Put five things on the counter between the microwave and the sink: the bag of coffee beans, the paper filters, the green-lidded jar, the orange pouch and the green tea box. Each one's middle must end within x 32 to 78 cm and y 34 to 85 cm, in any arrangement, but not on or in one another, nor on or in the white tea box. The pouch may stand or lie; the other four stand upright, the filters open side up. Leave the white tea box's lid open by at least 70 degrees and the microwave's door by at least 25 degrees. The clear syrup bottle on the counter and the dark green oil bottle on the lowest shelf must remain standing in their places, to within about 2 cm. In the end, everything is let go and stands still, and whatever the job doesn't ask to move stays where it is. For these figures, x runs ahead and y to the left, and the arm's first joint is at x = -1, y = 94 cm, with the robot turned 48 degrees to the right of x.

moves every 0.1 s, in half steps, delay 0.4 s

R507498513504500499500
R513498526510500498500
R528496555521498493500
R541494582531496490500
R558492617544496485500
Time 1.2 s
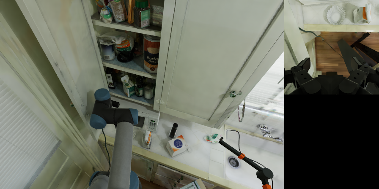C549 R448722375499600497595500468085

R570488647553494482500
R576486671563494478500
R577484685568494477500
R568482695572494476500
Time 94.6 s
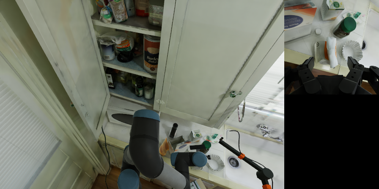C549 R597776345531589533595469493067

R308490629509524518493
R306504629510524516500
R304514630510524516500
R306526629512524514500
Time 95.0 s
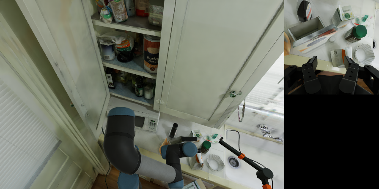C549 R577769357526591532596478483054

R305532627514524513500
R305540627513524511500
R305546625513522511500
R304552623513522511500
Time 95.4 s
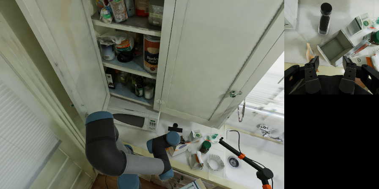C549 R554770373523591533595486473050

R304556622515522511500
R316554612515522509500
R330554603515520509500
R362544582510516508500
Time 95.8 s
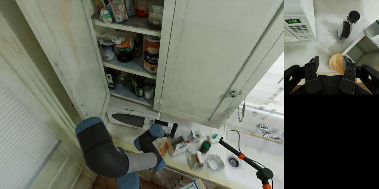C549 R531774388522591536593492463050

R391536567510512506500
R429524545505508503500
R456516530502506501500
R477510516
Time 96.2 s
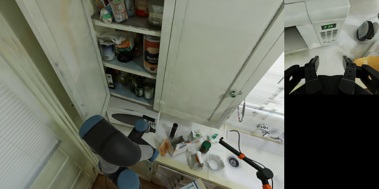C549 R509780402522589539589498455050

R490506509
R495504505
R499504504
R499502504
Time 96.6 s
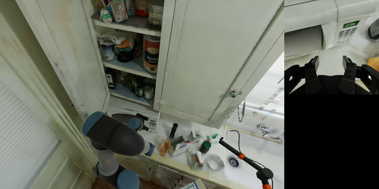C549 R501783406522589541588500452050

hold
hold
hold
hold
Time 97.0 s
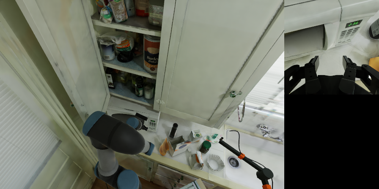C549 R500783407523589540587500451050

hold
R503514505
R507530513
R512552524
R517570533
R520578540
R521582544
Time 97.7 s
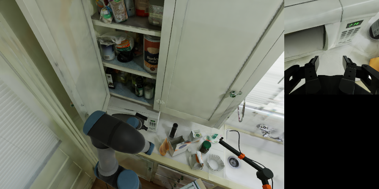C549 R500784408523589540587500451050

R523564542
R522544538
R521526526
R522514515
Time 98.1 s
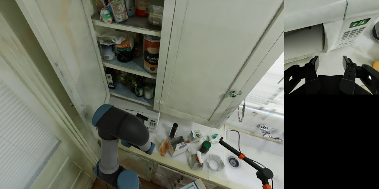C549 R502792412523589540587500451050

R522508507
R523506500
R518504499
R514502499
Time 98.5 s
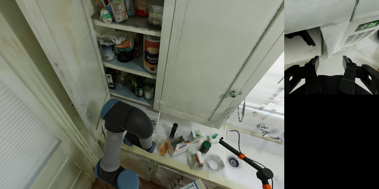C549 R505798416523589540587500451050

R510502498
R508500498
R510500498
R510500498
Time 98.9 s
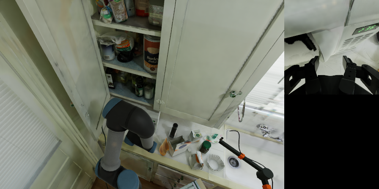C549 R507798416523589540587500452050

R510500498
R510500498
R510500498
R510500498
R510500498
R510500498
R510500498
R508500490500504500500
R508502482500506500500
R501502465500512500500
R495502448500518500500
R485502434500524498500
R479502423500528498500
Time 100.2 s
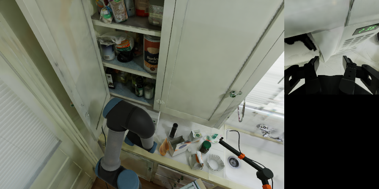C549 R507798416522589541588500452050

R473502416498530499500
R468502413498532499500
R463502412498532499500
R461502411497532497500
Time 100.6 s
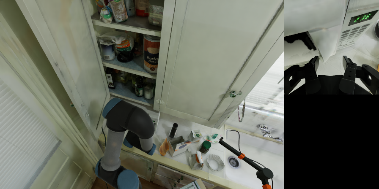C549 R504798411524588540584501446050

R457502412497532497500
R455502412497532497500
R452502415496532499500
R450502416496532499500
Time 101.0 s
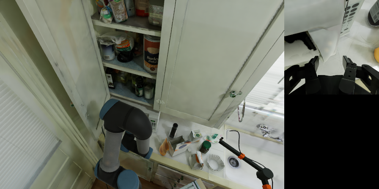C549 R499798402529588537577502437050

R447502419496532499500
R445502419496532499500
R441502422498532499500
R439502422498532499500
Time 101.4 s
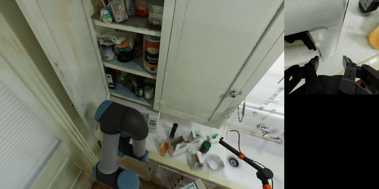C549 R493798393533588533569501428050

R438502427498532499500
R439502431497530497500
R448502443495526497500
R455502453495520497500
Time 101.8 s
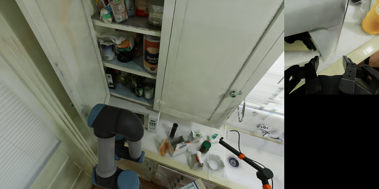C549 R487798386536588529560502420050

R464500472496514499500
R472498486498508499500
R474490486495504503500
R475480484494502510500
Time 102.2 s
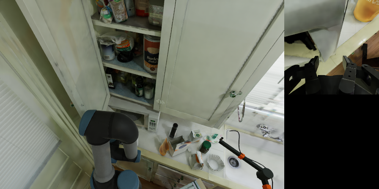C549 R479798380540588525550501414050

R472466470490502517500
R466454457487502524500
R468454456486502526500
R473458457487502524500
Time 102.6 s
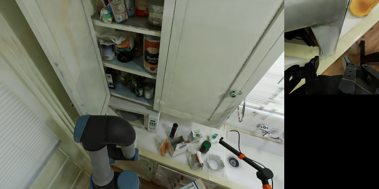C549 R475798377540589521547500412050

R482470468492500517500
R488480478495500512500
R495490487498500507500
R498494492
